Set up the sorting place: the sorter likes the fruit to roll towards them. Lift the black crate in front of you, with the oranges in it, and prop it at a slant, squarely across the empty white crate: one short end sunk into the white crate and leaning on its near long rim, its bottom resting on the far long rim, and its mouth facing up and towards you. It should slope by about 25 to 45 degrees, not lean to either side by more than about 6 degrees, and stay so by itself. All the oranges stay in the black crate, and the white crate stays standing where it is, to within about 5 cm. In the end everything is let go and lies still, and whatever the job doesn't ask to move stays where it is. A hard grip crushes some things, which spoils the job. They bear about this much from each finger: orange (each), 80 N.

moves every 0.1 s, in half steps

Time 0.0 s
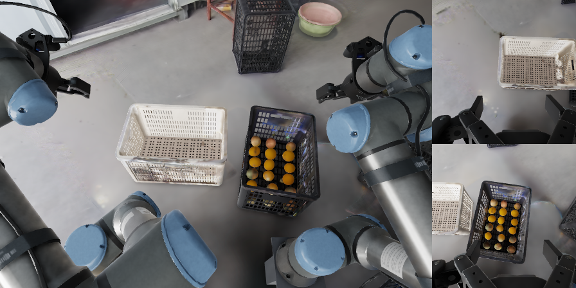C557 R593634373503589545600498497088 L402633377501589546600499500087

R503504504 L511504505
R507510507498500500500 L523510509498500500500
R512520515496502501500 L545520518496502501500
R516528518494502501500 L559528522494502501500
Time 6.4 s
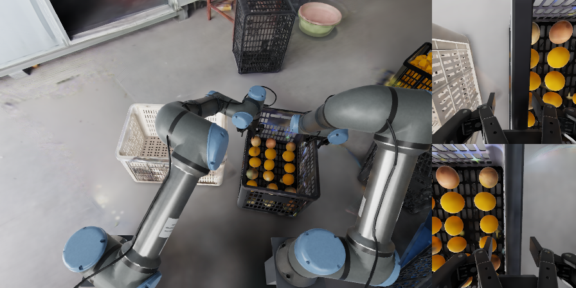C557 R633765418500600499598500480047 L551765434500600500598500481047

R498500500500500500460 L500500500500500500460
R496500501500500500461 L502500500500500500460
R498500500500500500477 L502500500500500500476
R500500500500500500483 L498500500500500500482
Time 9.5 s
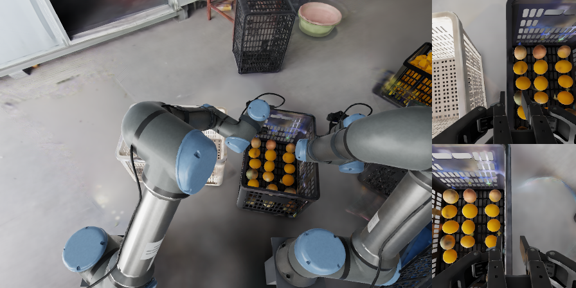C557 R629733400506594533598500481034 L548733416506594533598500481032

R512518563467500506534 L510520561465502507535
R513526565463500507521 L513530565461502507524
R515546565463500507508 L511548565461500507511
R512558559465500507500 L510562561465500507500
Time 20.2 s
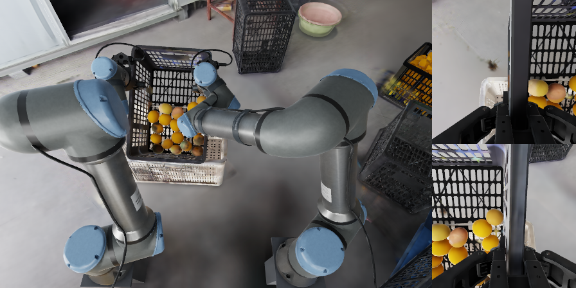C557 R500701449504582557600500494018 L417700455503582557600500494018

R498504502 L504506501
R500504502 L504506499
R500504502 L504506499
L504504499
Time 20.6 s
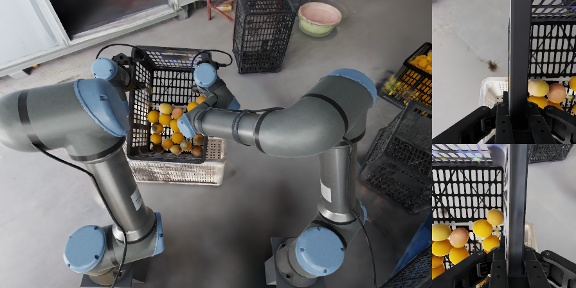C557 R500701449504582557600500494018 L417701455503582557600501494018

L504504499
L504504497
L504504497
L506504499
L506504499
L504504499
L506502497
L506502497
L506504497
L506504497
L506502497
R502502500500498500540 L506502497500500500540
R502502500500498500540 L506502497500500500540
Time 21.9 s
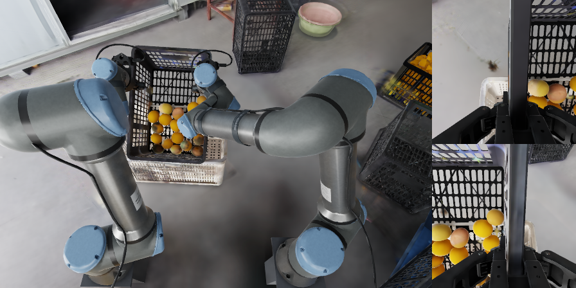C557 R499701449503582557600500494023 L417701455503582557600501494022

R500502500500500500540 L506502497500500500540
R502500502500502500538 L500502498500500500538
R503492496500500500525 L497494492500500500526
R501484490500500500512 L496484488500500500514
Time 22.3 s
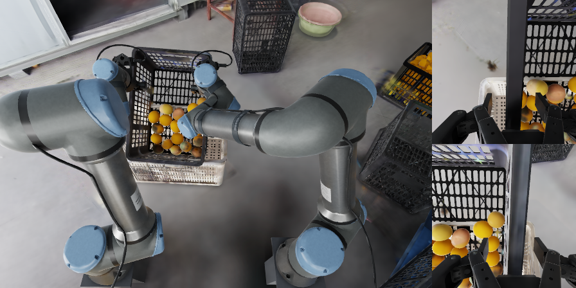C557 R500701449503582557600500494066 L418700454503582557600500494064

R499466476 L497466476
R498454468 L498456470
R498432454 L496436456
R497422448 L495426448
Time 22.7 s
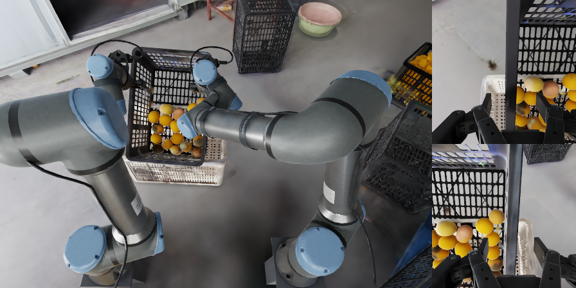C557 R499692443503582557600500494066 L418691448503582557600500494065

R496410440 L494414440
R498410438 L494410438
R499418444 L495420444
R498430452 L496432452
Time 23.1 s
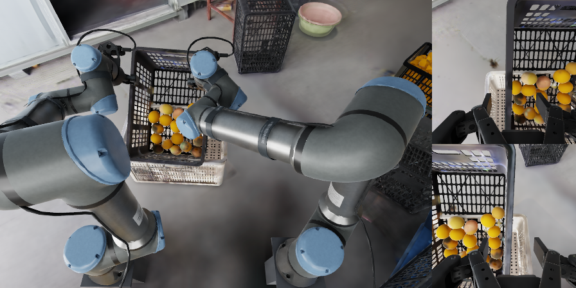C557 R499676432503582557600500494066 L417676438503582557600500494065

R498450466 L498454466
R499462474 L497466476
R498480488 L496484488
R499490496 L497494494
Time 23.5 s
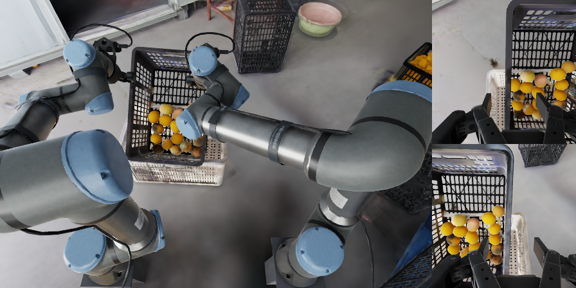C557 R498671428503582557600500494066 L417670434503582557600500494065

hold
hold
hold
hold
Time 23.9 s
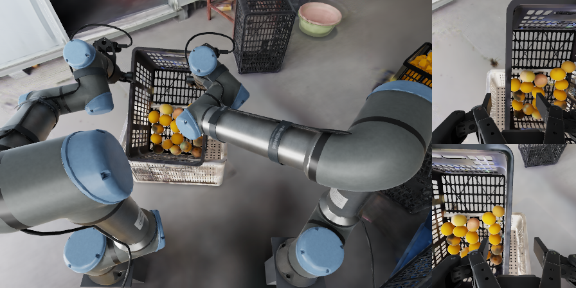C557 R498671428503582557600500494066 L417670433503582557600500494065

hold
hold
hold
hold
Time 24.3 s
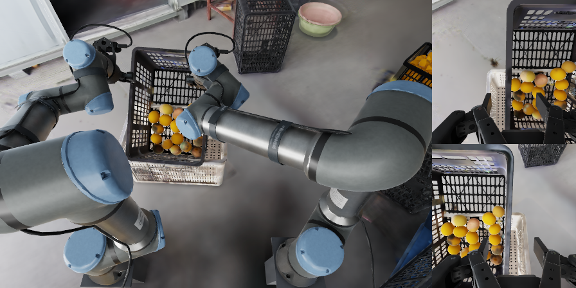C557 R498671428503582557600500494066 L416670433503582557600500494065

hold
hold
hold
hold
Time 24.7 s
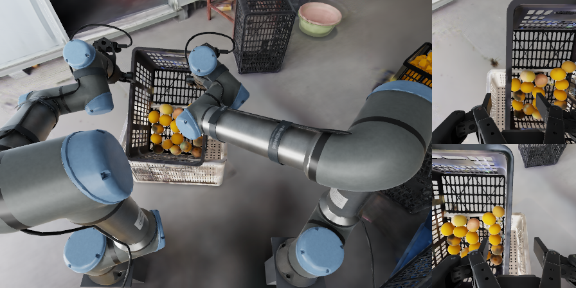C557 R498671428503582557600500494066 L416670433503582557600500494065

done
